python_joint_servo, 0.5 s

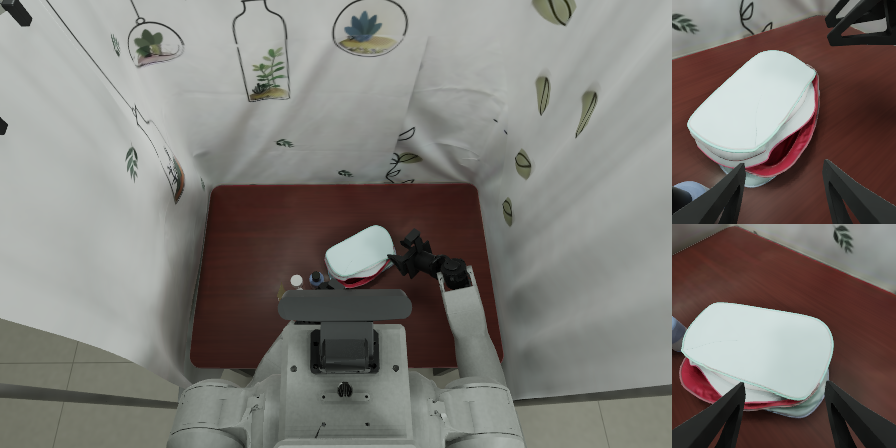R joints 16 -22 0 116 -3 -38 45, 467 -175 131, 55 64 -54, 70 -70 -11, 59. L joints -27 20 -28 -124 2 29 3, 360 -10 108, 71 -53 -46, -59 -80 0, 59. Camera 5 10 1346, 41 0 -91, -2 -100 -1
right.servo_j([0.280, -0.393, 0.003, 2.030, -0.059, -0.657, 0.783])
right.gripper.move(0.059)
left.servo_j([-0.467, 0.347, -0.485, -2.172, 0.026, 0.513, 0.046])
left.gripper.move(0.059)

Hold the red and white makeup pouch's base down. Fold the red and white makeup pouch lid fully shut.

right.servo_j([0.284, -0.395, 0.001, 2.036, -0.061, -0.660, 0.785])
right.gripper.move(0.060)
left.servo_j([-0.474, 0.351, -0.481, -2.188, 0.031, 0.500, 0.045])
left.gripper.move(0.060)
